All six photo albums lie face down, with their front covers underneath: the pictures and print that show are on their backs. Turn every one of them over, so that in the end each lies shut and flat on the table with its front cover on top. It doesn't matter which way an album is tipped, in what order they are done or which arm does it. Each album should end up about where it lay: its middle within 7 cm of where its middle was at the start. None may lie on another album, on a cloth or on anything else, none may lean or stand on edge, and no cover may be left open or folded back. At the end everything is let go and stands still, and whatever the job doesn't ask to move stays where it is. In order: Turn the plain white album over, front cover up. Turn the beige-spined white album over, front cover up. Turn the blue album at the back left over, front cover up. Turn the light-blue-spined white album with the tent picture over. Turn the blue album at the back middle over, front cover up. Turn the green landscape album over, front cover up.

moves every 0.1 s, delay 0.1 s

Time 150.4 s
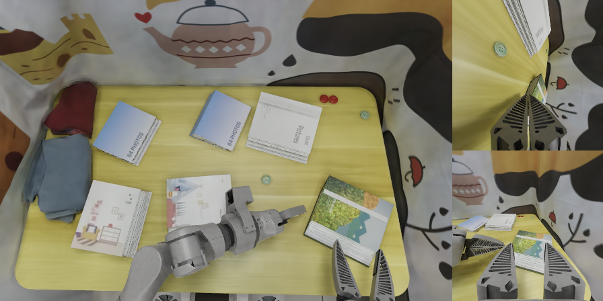C571 R575668252517546587598502479083e556587102 L549687277581553527549415520000e423652190

L493493499
L498497499
hold
hold
L497493498500500498514
L493487496500500498510
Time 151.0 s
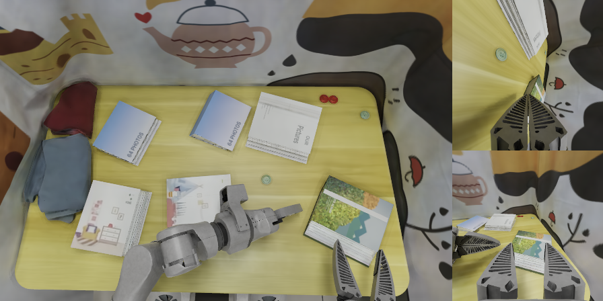C571 R575668252518546587598502479083e556587102 L546684277581552527548415520001e421651189

L487476494501500497540
L482467493502500495535
L480465492502500495540
L480466490502501496540e475494493
L485473492502501497533e475493498
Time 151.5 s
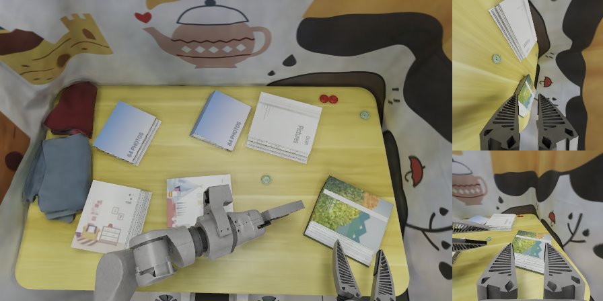C571 R575668252518546587598502479083e556587102 L539669274585545528542411518060e416651184

L486483498501499498516
L493492500500499499505
L498498500e494498500
hold
L501498501
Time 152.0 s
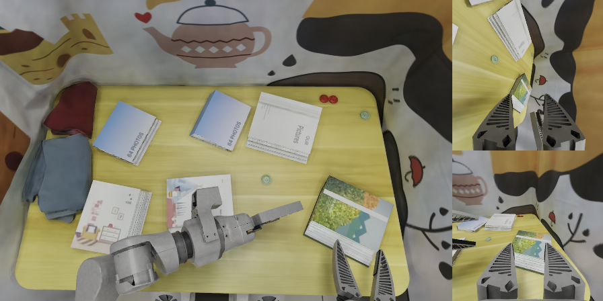C571 R575668252518546587598502479083e555587102 L534664272586544528540410517084e409649184

L502497502
L502497501
L501498501
hold
hold
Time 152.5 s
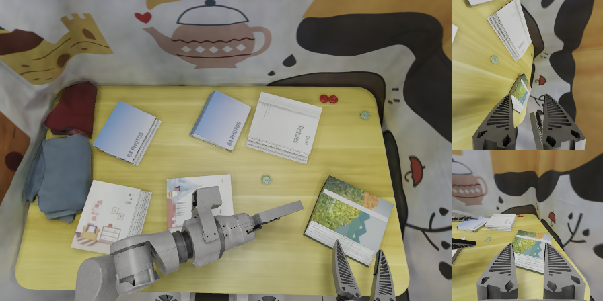C571 R575668252518546587598502479083e555587102 L534663272586543528540410517084e408648184

hold
hold
hold
hold
hold
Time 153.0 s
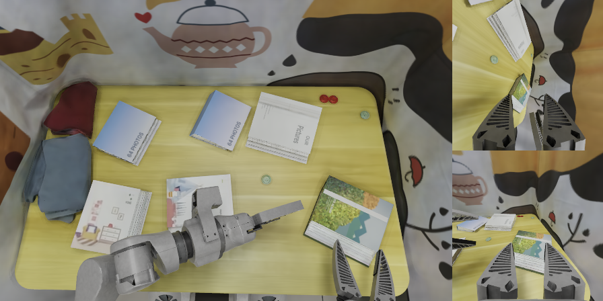C571 R575668252518546587598502479083e555587102 L535663272586543528540410517084e408649184

hold
hold
hold
hold
hold
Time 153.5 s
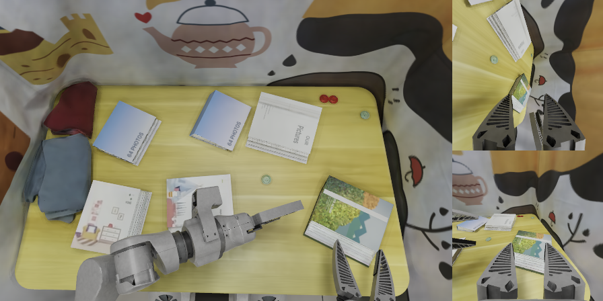C571 R575668252518546587598502479083e555587102 L535663272586543528540410517084e408649184

done
